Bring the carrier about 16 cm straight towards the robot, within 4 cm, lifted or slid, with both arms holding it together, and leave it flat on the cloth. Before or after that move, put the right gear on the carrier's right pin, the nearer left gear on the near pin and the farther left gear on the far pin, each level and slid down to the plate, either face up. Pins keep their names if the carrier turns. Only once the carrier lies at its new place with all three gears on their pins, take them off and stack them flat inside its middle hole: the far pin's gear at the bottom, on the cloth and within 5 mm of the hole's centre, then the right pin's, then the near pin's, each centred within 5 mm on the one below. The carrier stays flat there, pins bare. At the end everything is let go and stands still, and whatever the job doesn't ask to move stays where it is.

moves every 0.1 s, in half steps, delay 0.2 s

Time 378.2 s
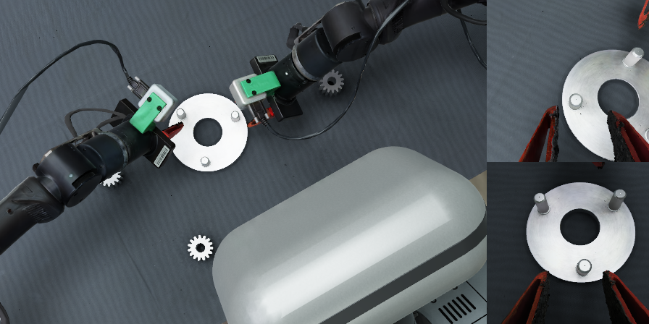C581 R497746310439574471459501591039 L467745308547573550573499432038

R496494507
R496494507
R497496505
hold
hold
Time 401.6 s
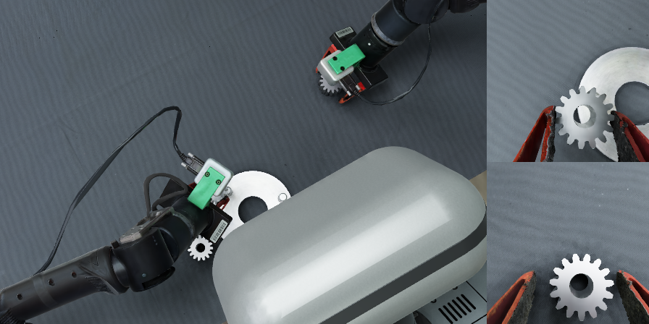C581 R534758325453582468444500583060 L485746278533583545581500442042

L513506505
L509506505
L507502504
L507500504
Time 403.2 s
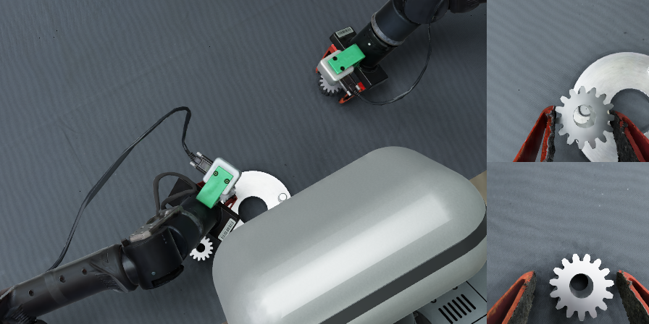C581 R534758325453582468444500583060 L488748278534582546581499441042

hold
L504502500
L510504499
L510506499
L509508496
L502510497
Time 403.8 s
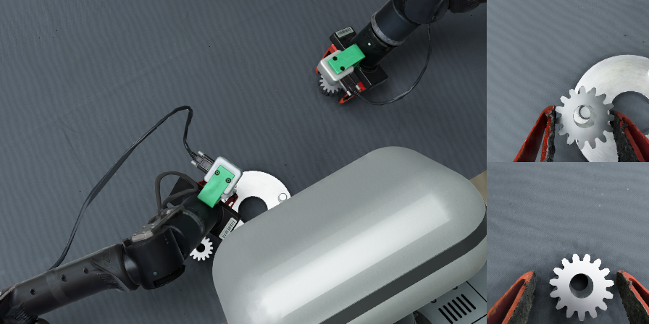C581 R534758325453582468444500583060 L488748279533582546581500441042

L500514496
L501516498
L501516498
L501512498
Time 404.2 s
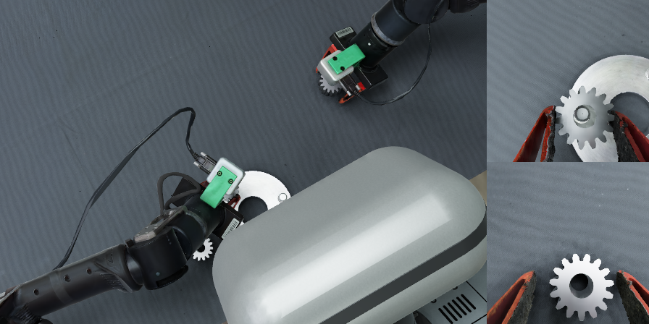C581 R534758325453582468444500583060 L489749279534582546581500441042

L501508498
L499506497
L499504497
L499504497
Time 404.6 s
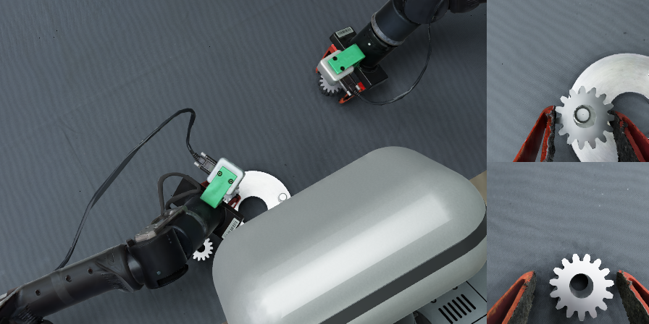C581 R534758325453582468444500583060 L489750279534582546581500441042

L499504497
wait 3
L498506499
L499510497
L499514497
L499516497
L498510499
L500510500
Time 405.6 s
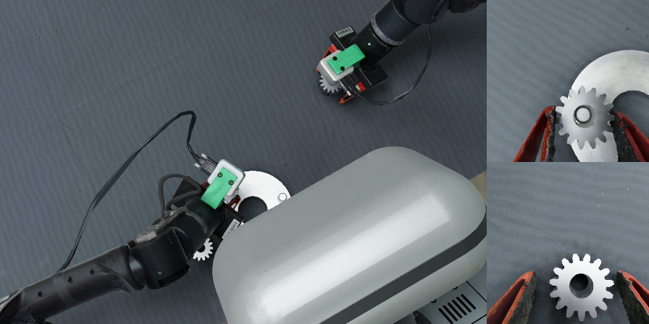C581 R534758325453582468444500583060 L489752279534582546581500441042

L501512498
L500510500
L500508500
L502506501
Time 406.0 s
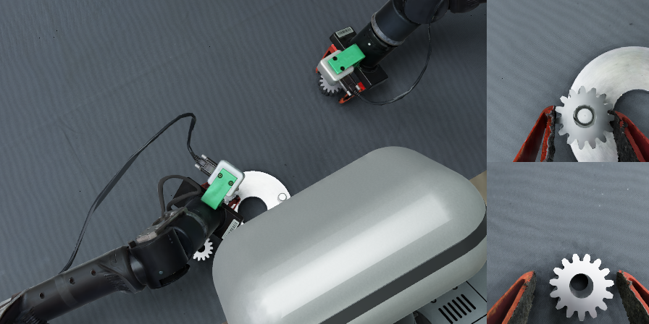C581 R534758325453582468444500583060 L489755278534582546581500441042

L502504501
hold
hold
hold
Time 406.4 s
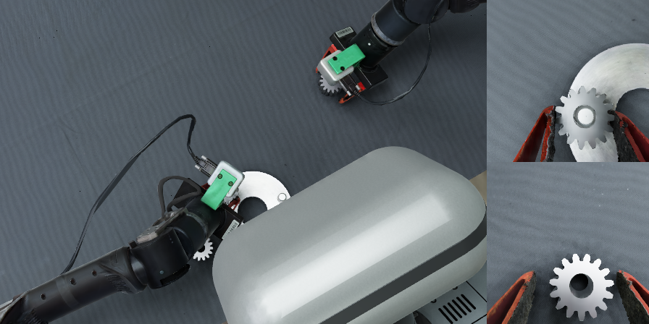C581 R534758325453582468444500583060 L489756278533582546581499442042

R500500500500500500469 L502500501500500500519
R500500500500500500469 L502500501500500500519
R500500500500500500481 L500500500500500500513
R500500500500500500487
R500500500500500500487
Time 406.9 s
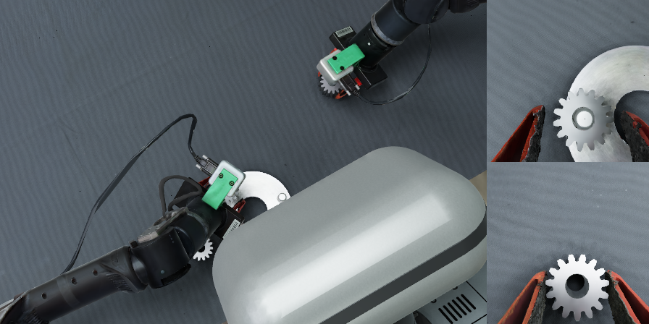C581 R534758325452582468444500583042 L489755279534582546581500441058

R500500500500500500487
hold
R499490497 L498488499
R497480494 L500476500
R495472493 L500468500
R493470496 L499474502
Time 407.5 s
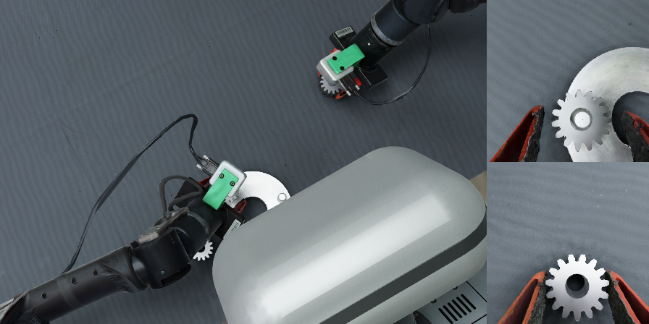C581 R534758325453582468443500582042 L490754279534582546581500441059

R490474492 L497482501
R489478483 L497488498
R488478477 L497490496
R487476479 L497490496
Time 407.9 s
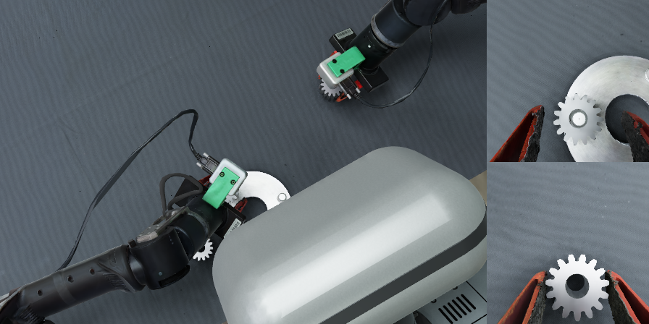C581 R534754322453582468443500582042 L490750279534582546580500441059

R487476479 L496490495
R487478482 L495492497
R486482481 L494496494
R485484478 L493498492
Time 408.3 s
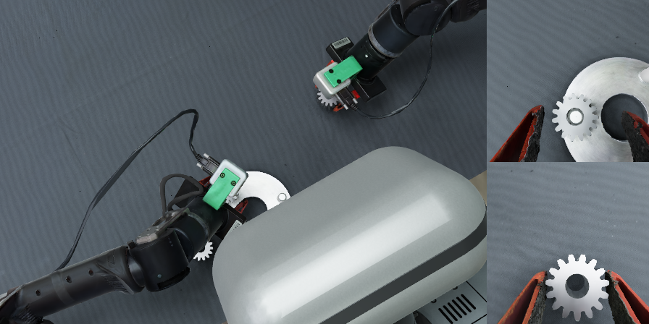C581 R532751318453582467443500582042 L490748278535581546580500440059

R483484472 L492500489
R483484472 L492502489
R484484471 L492502489
R483484470 L493502487
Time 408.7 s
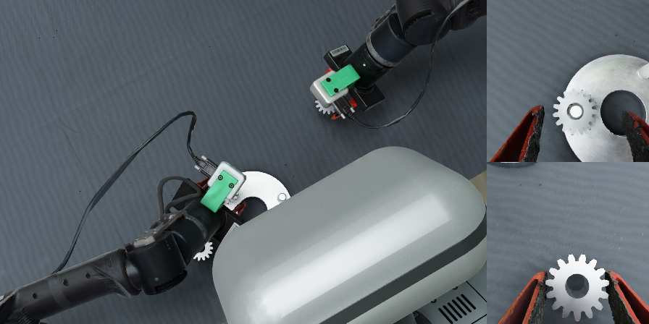C581 R530749314453583468444500583042 L489747277535582546580500440059

R483486470 L493502487
R483488472 L495502488
R484490471 L495502488
R484490468 L493502487
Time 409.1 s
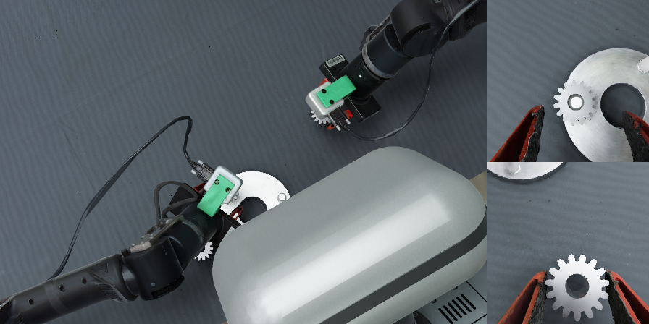C581 R528748309453583469444500583042 L488747276534582546581500441059

R483490465 L494504485
R483490465 L493504484
R483492465 L493504484
R483492465 L493504484
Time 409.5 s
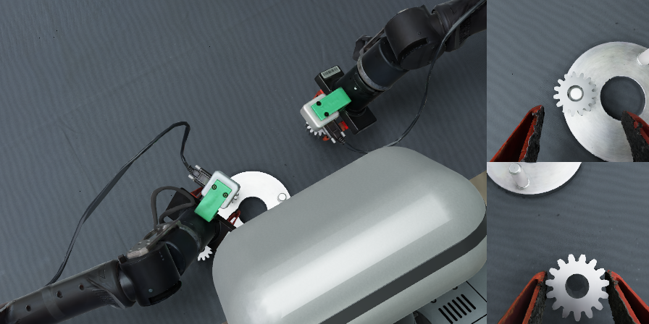C581 R526747304453583469444500583042 L487748274534582546581500441059

R484492463 L494504485
R484492468 L496502486
R484492468 L495502488
R484490468 L493502487
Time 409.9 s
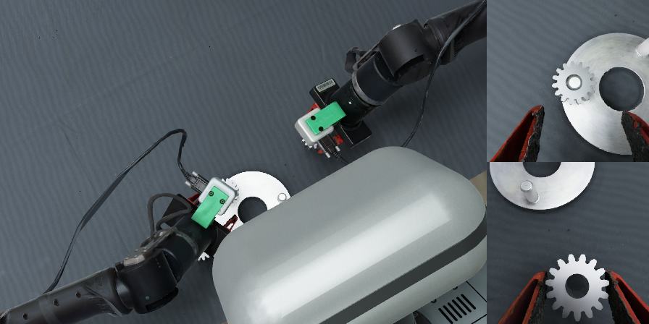C581 R524746299453583469444500583042 L486748271534582546581500441059

R484490463 L493504484
R484490463 L494504485
R482492462 L494504485
R481490464 L494502485
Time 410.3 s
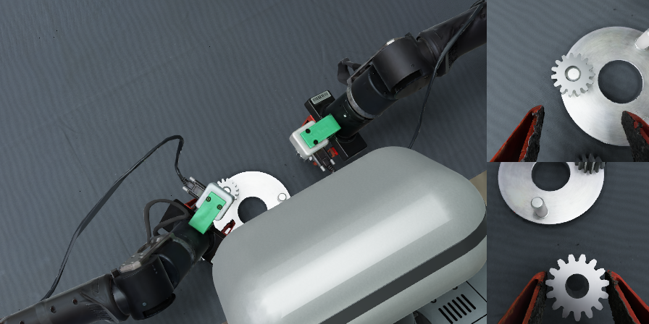C581 R522746293454583469444500583042 L485748269534582546581500441059

R482490462 L493502484
R484490468 L494502485
R484492468 L494504485
R484494466 L494504485
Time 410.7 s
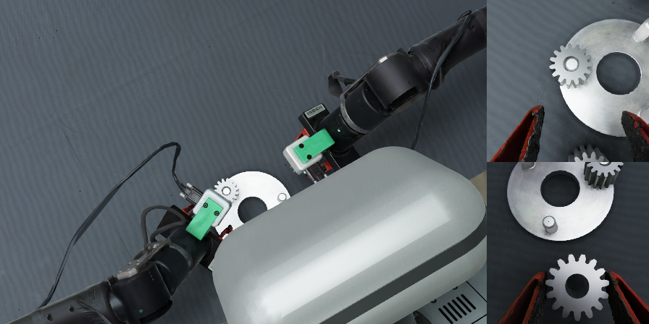C581 R520745288453583469444500583042 L484749267534582546581500441059

R482494462 L494504483
R482494462 L494504483
R482494467 L493504484
R485494469 L494502485
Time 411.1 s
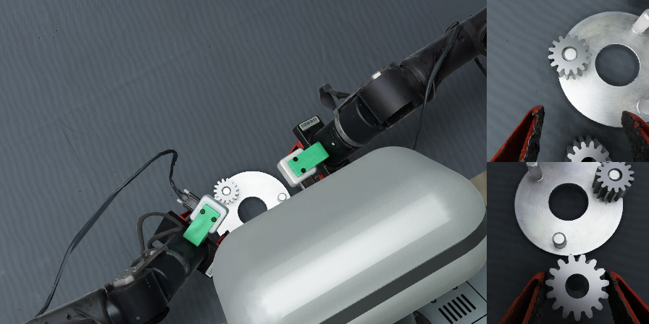C581 R517745284453583470445499583042 L483749265534582546581500441059

R485494473 L495502488
R487494474 L495502488
R488496480 L494504485
R492498486 L494504483
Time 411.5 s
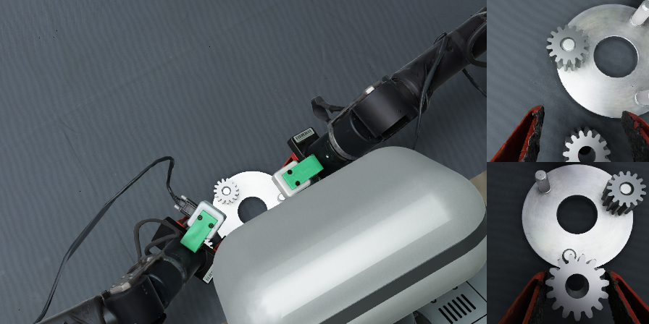C581 R515745279454583469444500583042 L482749263534582546581500441059

R491500491 L494504483
R492502493 L494504485
R491502495 L494504485
R493502496 L496504486
